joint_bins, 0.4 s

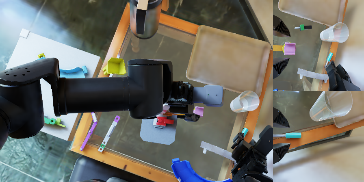R joints 17 -4 -7 -93 -18 42 -10, 312 -324 74, 48 -14 -87, -28 -96 0, 32. L joints -39 13 -77 -83 21 51 -19, 347 -121 165, 8 -48 -87, -98 -18 1, 44. Camera 172 16 1086, 18 6 -98, 31 -95 0

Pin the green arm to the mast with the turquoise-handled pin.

128 128 128 128 128 128 128 85 112 122 121 133 121 130 121 90
